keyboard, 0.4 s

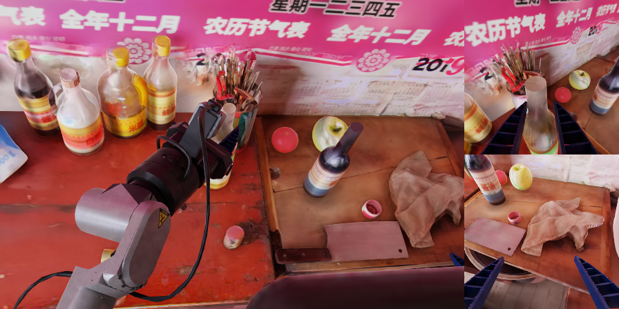R 598 731 298, -40 57 72, 89 4 46, 102. L 85 625 463, 53 25 81, 83 1 -55, 36. Camera 825, 13 83 54, 99 -16 0

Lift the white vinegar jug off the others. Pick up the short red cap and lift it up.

L> r1 w1 z19
